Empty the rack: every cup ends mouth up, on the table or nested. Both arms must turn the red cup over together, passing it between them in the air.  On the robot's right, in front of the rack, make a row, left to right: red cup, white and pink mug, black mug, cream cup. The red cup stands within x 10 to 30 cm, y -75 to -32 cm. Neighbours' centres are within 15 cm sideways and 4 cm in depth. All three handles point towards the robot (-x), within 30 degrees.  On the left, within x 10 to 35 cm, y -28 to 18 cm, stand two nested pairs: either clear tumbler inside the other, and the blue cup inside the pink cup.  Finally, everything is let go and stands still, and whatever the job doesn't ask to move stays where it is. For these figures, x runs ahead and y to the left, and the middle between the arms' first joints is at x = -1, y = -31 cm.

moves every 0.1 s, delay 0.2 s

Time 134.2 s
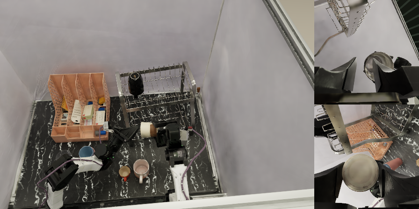C555 R497767401473550582506586449068 L475773407556452568483413453033

L518502499499498503500
L514505503499497504500
L509507504499497505500
L510507503499497505500
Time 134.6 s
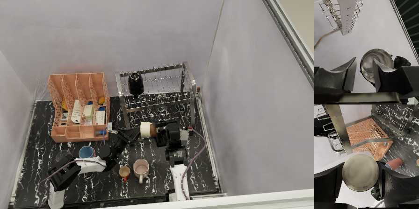C555 R497767401473550582506586450068 L480771405555450567480414453033

L511507502499498505500
L513506501499498504500
L514506501499499504500
L511507501499499505500
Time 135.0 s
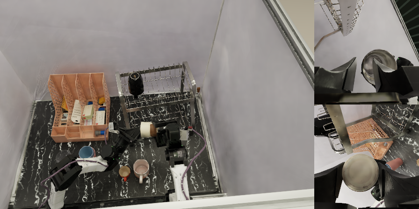C555 R497767401473550582506586450068 L482770406554451568481414453033

L508507502499499505500
L505506502499498505500
L504506501500498504500
L504505501500499504500
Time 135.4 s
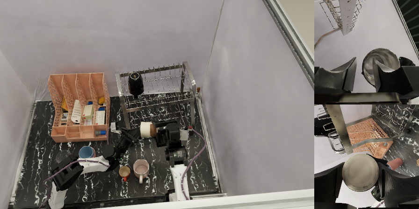C555 R497767401473550582506586450068 L484771406554451568481414453033

L504505500500499504500
L504504500500499504500
L503503500
L502502500
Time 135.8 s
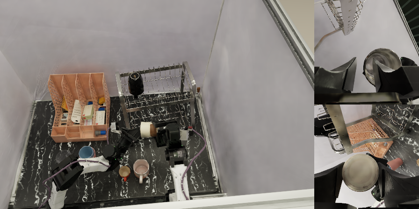C555 R497767401473550582506586450068 L485771406555452569483413453033

hold
hold
L499498500
L499498500
